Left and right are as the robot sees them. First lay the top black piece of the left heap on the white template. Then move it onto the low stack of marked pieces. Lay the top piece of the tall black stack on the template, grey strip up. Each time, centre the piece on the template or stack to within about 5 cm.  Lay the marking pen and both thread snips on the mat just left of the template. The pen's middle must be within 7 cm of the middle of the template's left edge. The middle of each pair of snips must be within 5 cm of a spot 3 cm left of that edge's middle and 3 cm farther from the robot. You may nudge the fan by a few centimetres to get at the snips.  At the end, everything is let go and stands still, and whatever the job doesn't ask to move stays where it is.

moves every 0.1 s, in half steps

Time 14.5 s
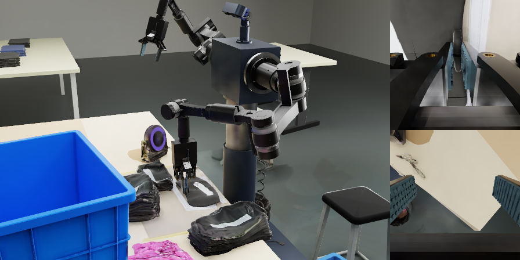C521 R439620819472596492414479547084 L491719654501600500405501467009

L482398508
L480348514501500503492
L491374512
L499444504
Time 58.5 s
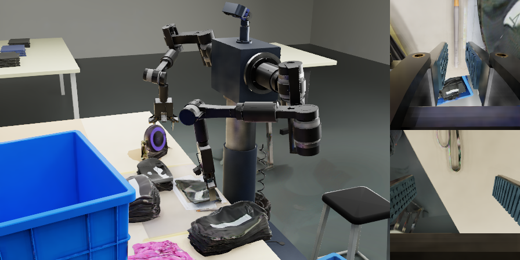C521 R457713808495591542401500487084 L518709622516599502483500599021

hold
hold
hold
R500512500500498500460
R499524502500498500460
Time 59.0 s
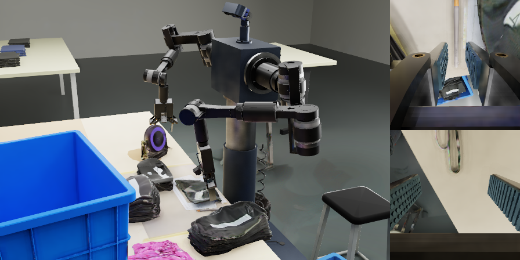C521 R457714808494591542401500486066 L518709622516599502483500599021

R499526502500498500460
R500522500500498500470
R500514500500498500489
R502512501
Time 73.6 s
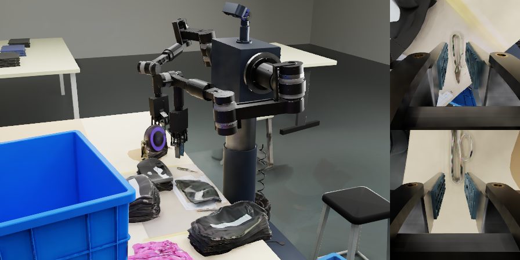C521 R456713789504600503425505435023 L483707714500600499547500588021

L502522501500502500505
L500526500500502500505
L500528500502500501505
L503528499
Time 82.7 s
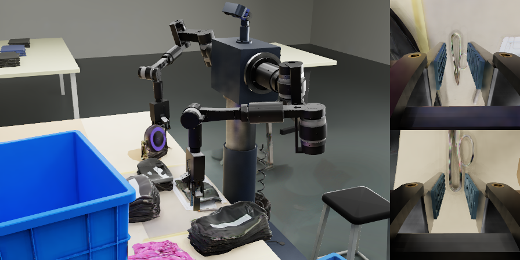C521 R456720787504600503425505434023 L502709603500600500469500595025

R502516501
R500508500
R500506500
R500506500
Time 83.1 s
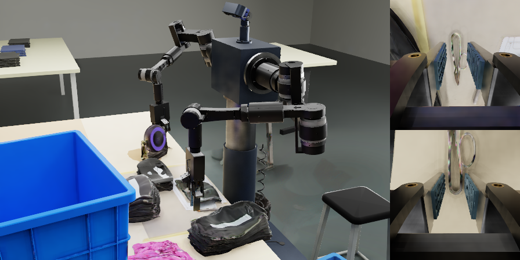C521 R456722788504600503425505434023 L502709603500600500469500595025

R500506500
R500504500502498501476
R500502500502498501476
R500500500500500500485
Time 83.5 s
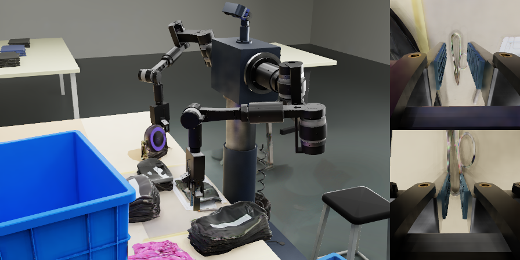C521 R456722787503600504426505433011 L502709603500600500469500595025

R500500500500502500489
R500500500500500500489
R500500500500500500489
R495498507
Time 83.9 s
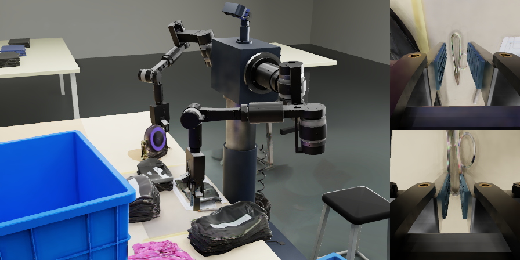C521 R456722787503600504425505434011 L502709603500600500469500595025

R489494511
R487494512
R488494510
R489496511
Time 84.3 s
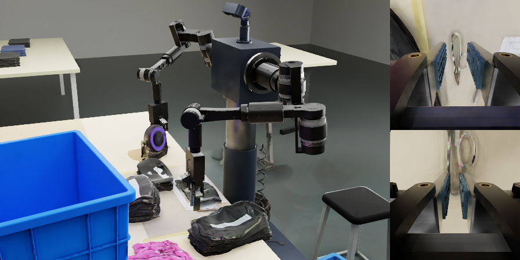C521 R454722790504600504425505434011 L502709603500600500469500595025

R492496510
R493496508
R493496506
R493488506
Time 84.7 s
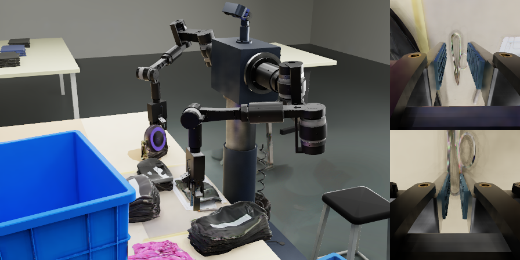C521 R453720791504600504425505434011 L502709603500600500469500595025

R493478508
R491474507
R494482504
R497492501
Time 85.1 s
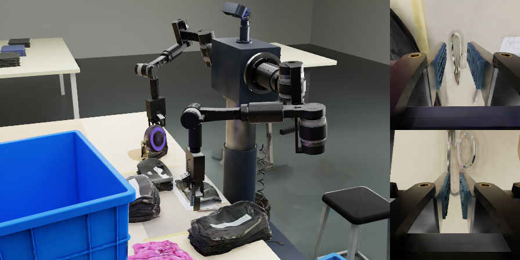C521 R451717793503600504425505434011 L502709603500600500469500595025

hold
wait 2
R503496493500498500490
R514480469501492498490
R526460443501486498490
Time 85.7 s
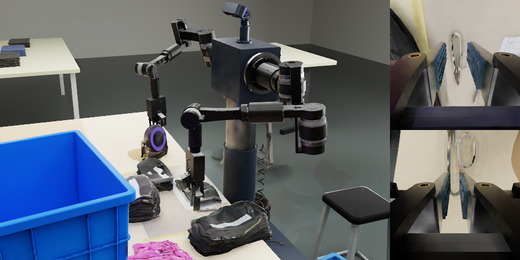C521 R453714789504600504428506431011 L502709603500600500469500595025

R538444427503480499490
R548432424507476503490
R554422431511472506490
R555420444514470508490
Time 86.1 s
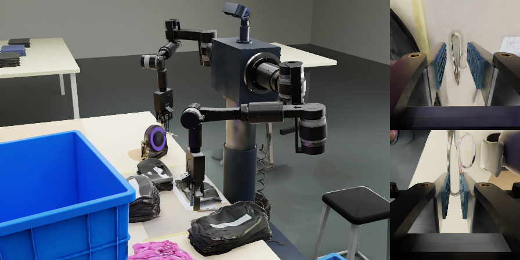C521 R464699774501599511440510420011 L502709603500600500469500595025

R553424462517470511490
R545430478518472515490
R536442490515478516490
R524456498514482514490
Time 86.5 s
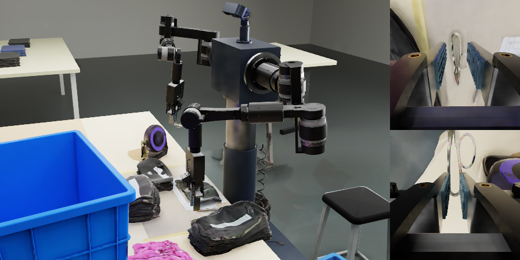C521 R472686771488597522454515412011 L502709603500600500469500595025

R513472501510488508490
R504490500503496503490
hold
hold
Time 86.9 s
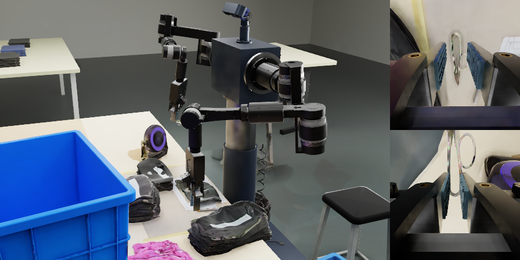C521 R474683771485596525457516411011 L502709603500600500469500595025

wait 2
R500504489
R496516464497496497490
R496532430493492491490
R499548401492492488490
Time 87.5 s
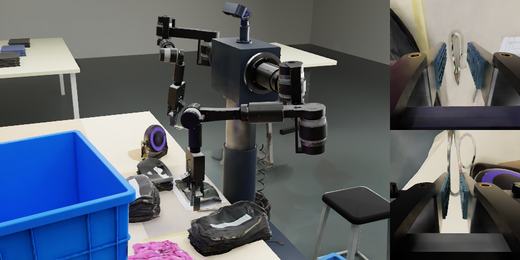C521 R472688760488597521460515410011 L502709603500600500469500595025

R502562381490490488490
R511572369488488487490
R521578367488488487490
R529580372488486487490
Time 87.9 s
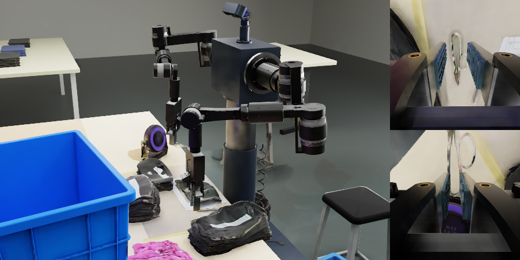C521 R474703733496599512469510405011 L502709603500600500469500595025

R536574383489488489490
R537564403490490492490
R532548427494492493490
R520528458497496497490
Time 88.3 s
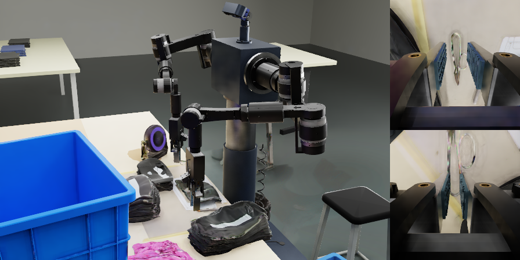C521 R480715715501600506476506403011 L502709603500600500469500595025

R510512485
R503502497
hold
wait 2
R500510500
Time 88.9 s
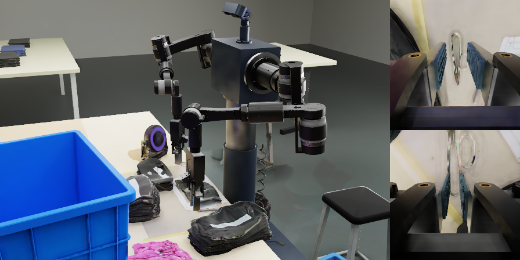C521 R481716714501600505476505403011 L502709603500600500469500595025

R500520500
R500522500
R500520500
R500516500499500497490
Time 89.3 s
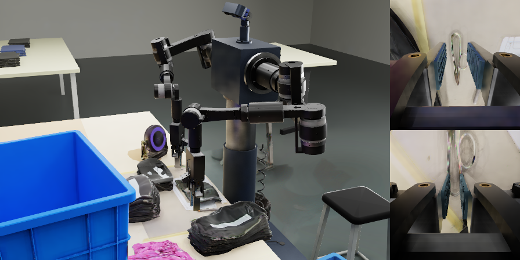C521 R481720714501600505476505403011 L502709603500600500469500595025

R500514500
R500512500
R502506501500500500515
R502502501500500500515
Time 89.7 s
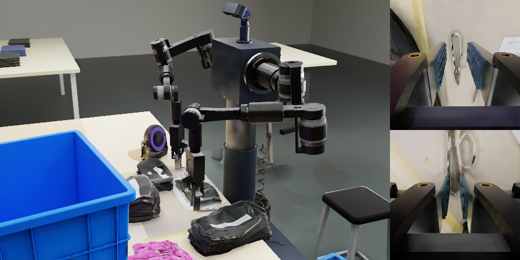C521 R481722714502600505476505403015 L502709603500600500469500595025

R500500500500500500514
R500500500500500500506
R500488500
R500476500
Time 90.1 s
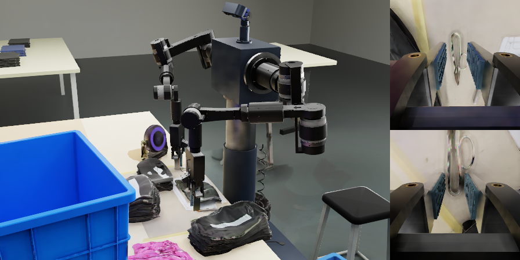C521 R481720713502600505476505403023 L502709603500600500469500595025

R498470499
R498470499
R498482499
R500494500
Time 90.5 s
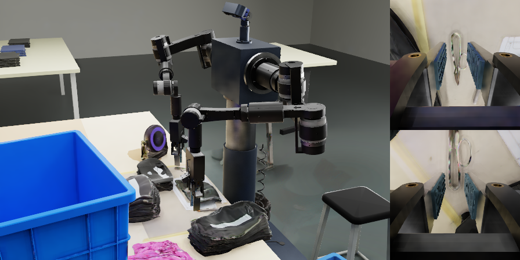C521 R481716713502600504477505403023 L502709603500600500469500595025

hold
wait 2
R494490511502504501500
R480464542505512498500
R465428581508522495500
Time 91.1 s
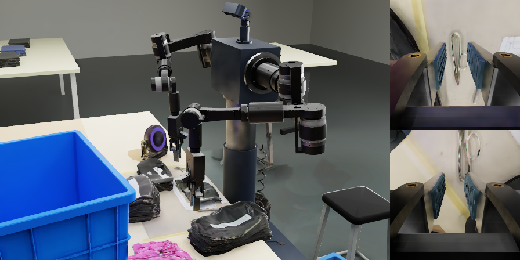C521 R479710720504600507470508405023 L502709603500600500469500595025

R460396611513530494500
R473372629513534494500
R493360636512534492500
R511364630510532491500
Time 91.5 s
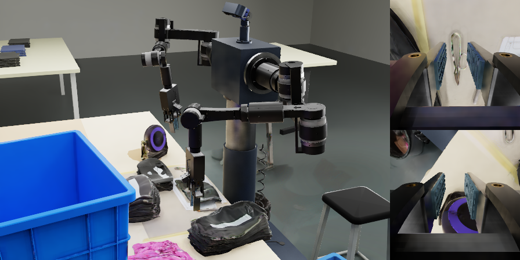C521 R476684747513598515449519416023 L502709603500600500469500595025

R525380614509528493500
R530408590506520496500
R520446555503512497500
R507480520
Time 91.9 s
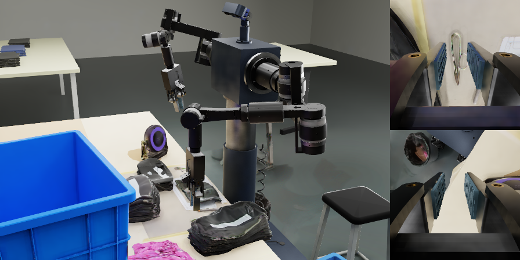C521 R481668762518597517440524424023 L502709603500600500469500595025

R501496503
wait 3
L497500503
L488498510500502500500
L476498523500506500500
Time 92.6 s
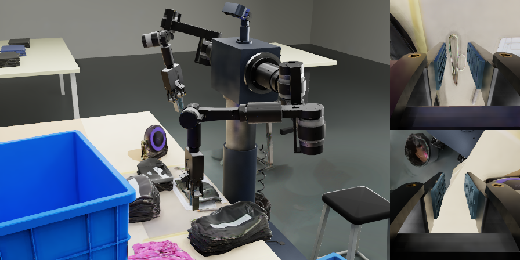C521 R481668762518597517439524424023 L500709604500600500470500595025

L464496538502508501500
L455494551502510501500
L447494566502512501500
L442492579502514501500
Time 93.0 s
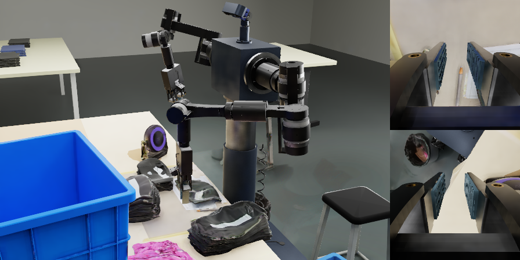C521 R481668762518597517439524424023 L490708616500600502477498597025

L440490591500516500500
L441490604500516500500
L445488616502518501500
L452486627502520501500
